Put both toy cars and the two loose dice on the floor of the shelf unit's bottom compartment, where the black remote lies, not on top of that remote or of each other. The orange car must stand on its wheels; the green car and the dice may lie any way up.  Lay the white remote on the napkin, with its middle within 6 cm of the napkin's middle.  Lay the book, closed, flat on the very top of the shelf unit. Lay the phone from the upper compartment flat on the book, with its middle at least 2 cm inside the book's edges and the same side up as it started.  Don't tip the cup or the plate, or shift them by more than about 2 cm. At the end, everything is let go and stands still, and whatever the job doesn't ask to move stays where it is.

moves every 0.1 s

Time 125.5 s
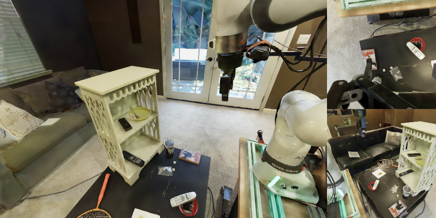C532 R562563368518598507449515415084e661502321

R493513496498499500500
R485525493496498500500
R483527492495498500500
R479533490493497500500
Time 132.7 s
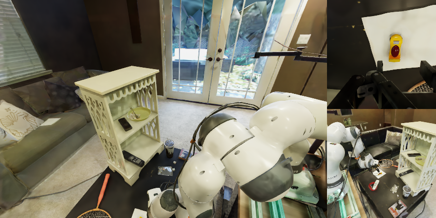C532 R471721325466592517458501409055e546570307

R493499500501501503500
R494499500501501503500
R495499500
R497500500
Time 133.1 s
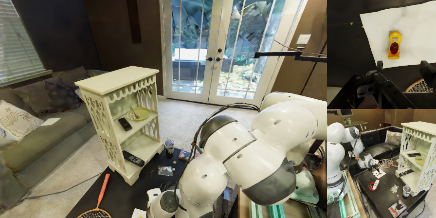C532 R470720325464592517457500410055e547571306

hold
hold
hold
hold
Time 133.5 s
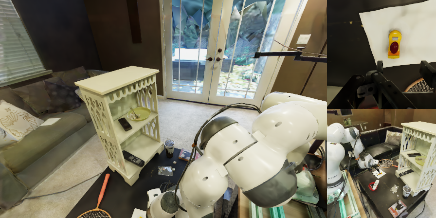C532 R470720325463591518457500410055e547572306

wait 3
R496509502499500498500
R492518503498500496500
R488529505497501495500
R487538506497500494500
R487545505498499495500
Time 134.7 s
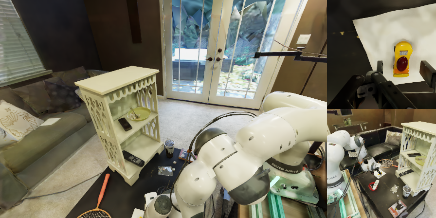C532 R465738328466593516455499411055e546589314

R493520497500497497500
R494510498500498497500
R495504499500499497500
R497502501500499497500
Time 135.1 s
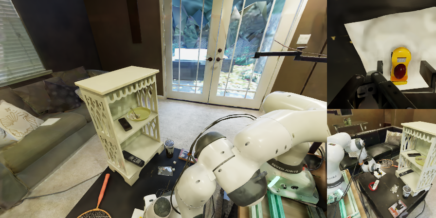C532 R464742327466593516456499410055e547593315

R499502502500499497500
R500502502500498498460
R501502500500498498460
R502502499500499499460
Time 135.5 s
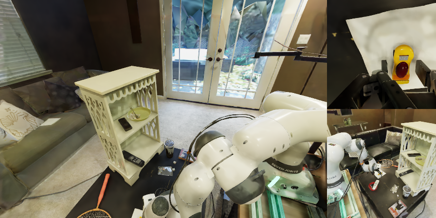C532 R463742328467593516456500410039e546593317

R502501498500499499460
R501500497500499500466
R501500498500500500473
R501500498500500500473
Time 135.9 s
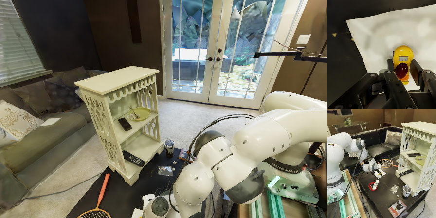C532 R463742328468593516457500410027e546593317

R501500498500500500473
R501500498
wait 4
R501499499
R501486499
R501472500
R501461501
R501453504
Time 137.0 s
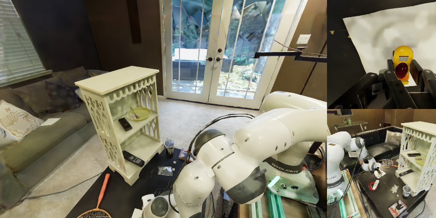C532 R463738326468593515457500410027e546590316

R503460505
R505471506
R507481506
R507488506
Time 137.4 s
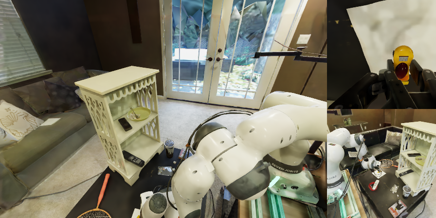C532 R462732326468594515457500410027e544583314

R505490506
R502490506
R501491505
R500492504
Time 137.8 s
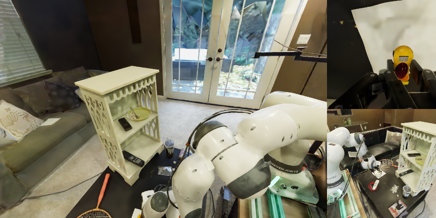C532 R464730327468593515457500410027e544581314

R499495503
R499498502
R499500502
R499502501
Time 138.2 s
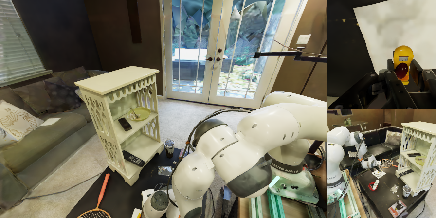C532 R464729327468593515457500410026e544579314

R499502501
R498502501
R498502501
R498502501
R498502501
R498502501
R498502500
R498502500
R499502500
R498502500
R498502500
R498502499
R499501499
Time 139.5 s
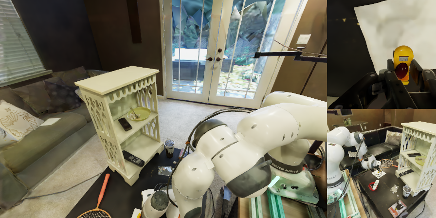C532 R464730328468593516457500410026e544580314

hold
hold
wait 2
R502496515500501499490
R504492529500502498490
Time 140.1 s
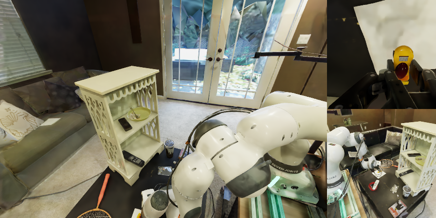C532 R463730328468593516457500410026e544580315

R504492530500502498490
R506488536500502497490
R509484537499503496490
R512481539499503496490
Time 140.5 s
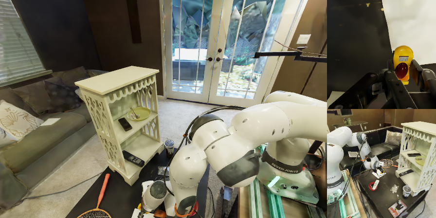C532 R463729341469593518454502411026e541579322

R512482529498502496490
R514482529498502496490
R515481529498502496490
R515480534498503497490
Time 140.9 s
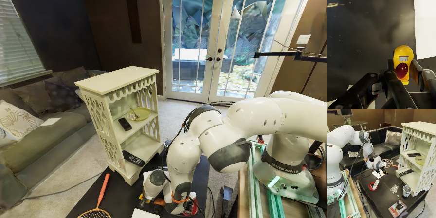C532 R464726354471594519452503412026e539575329

R514482525498502497490
R514482527497502497490
R514482528497502497490
R514481533497503498490
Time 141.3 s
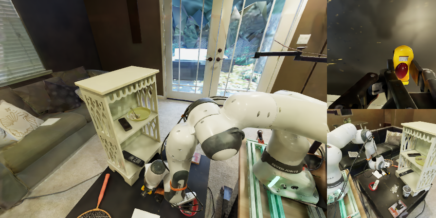C532 R465723365473594520450503413026e538572336

R513482525498502498490
R513482527498502498490
R513482527498502499490
R513481532498502499490
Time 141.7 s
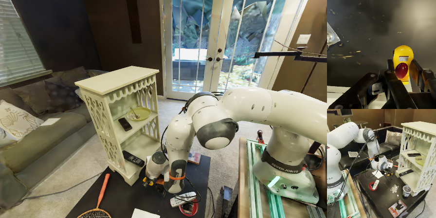C532 R467720377473594521448504415026e537569344

R512483524497502499490
R512482526497502499490
R512481528
R512480532498501500490
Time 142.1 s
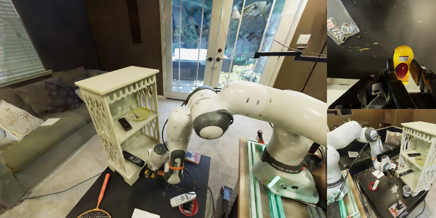C532 R468717388473594521446503416026e538566352

R511482524
R510482525498501500490
R510482526498501501490
R509481531499502501490
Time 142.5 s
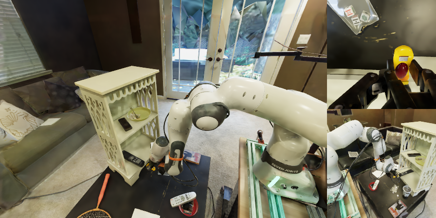C532 R469714400472593522445503417026e539564360

R509483524
R504485526499501502490
R498487527499501503490
R494488530500501504490
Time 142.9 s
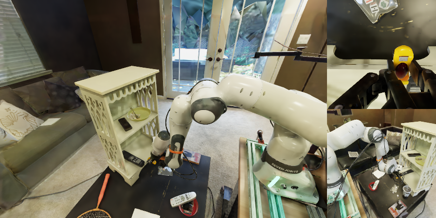C532 R470711409471593523443503418026e541563366

R484492533501501505490
R475496533502500507490
R471501528502500507490
R465507524501500505490
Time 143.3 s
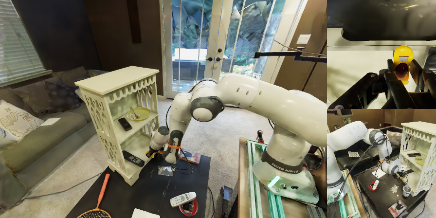C532 R466708421466590526442502419026e542565372

R462512522500499504490
R462513520
R466516518
R471517516
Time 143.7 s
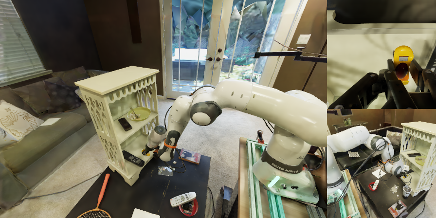C532 R457711427462589527442500418026e544574376

R475518512
R479517509
R484513505
R488512503
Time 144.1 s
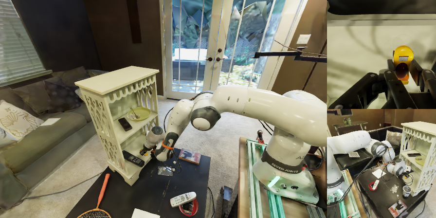C532 R451715431462588527442500418026e546583378

R490512502
R492512501
R492512501
R493512501
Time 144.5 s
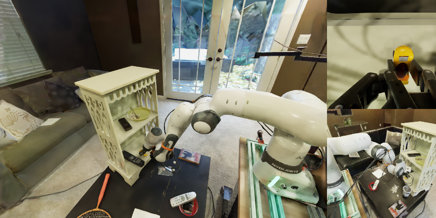C532 R450717432462588527442500418026e547588378

R493511500
R494508500498500498517
R495506499498500498517
R496503498498500498517
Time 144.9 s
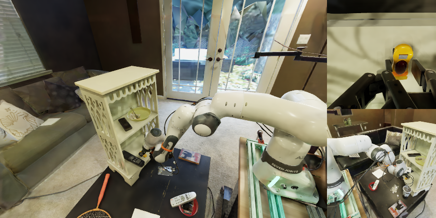C532 R449719433462588527442500418037e548591378

R497502498499500498511
R498502497
R499502497
R499502497
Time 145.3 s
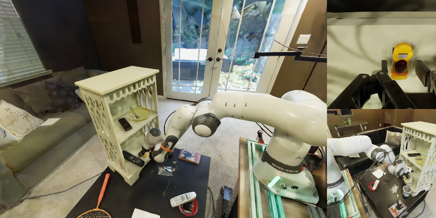C532 R448720433463589527442500418043e548592378

R499501497
hold
hold
hold
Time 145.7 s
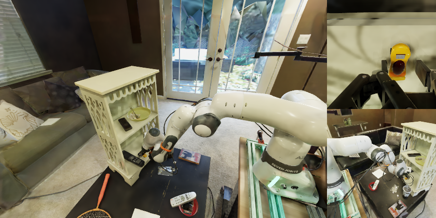C532 R448720432463589526442500418043e548591378

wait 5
R506487497
R511475493
R522470485
R533467477
R542468472
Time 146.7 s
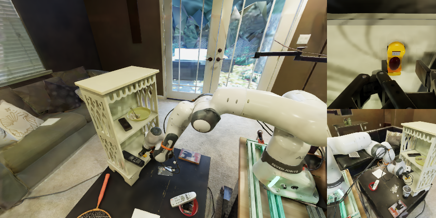C532 R450715429462589526444500417043e546584378

R551471470
R557473471499503498500
R560474472498504498500
R550477480498505499500
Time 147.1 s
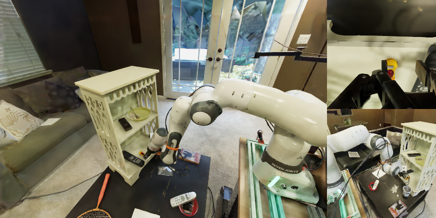C532 R462712421463589525446500416043e543572375

R551481486498505498500
R553485490497505497500
R558488492496505496500
R547488494497504497500
